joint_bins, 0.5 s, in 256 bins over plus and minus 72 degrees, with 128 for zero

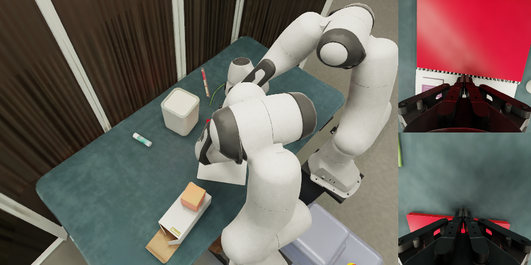R joints 5 21 8 -140 13 157 2, 453 -128 23, -8 13 -99, -73 -69 -3, 1. L joints -18 14 -12 -157 6 175 -35, 344 30 23, 5 -7 -100, -71 -70 2, 1. Camera 1 499 1107, 39 -36 -85, -68 -74 0

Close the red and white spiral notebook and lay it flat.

127 121 128 125 131 125 132 0 185 122 68 122 90 133 171 0
